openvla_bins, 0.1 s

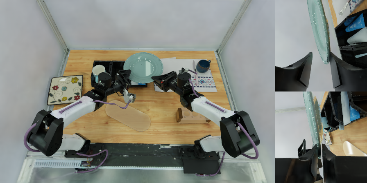R 93 -70 898, -57 -51 65, 20 68 71, 7. L -46 -88 894, 77 -36 53, -23 62 75, 40. Camera 947, -1 -51 -86

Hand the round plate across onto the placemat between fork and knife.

128 128 128 128 128 128 0 119 133 123 126 128 126 121
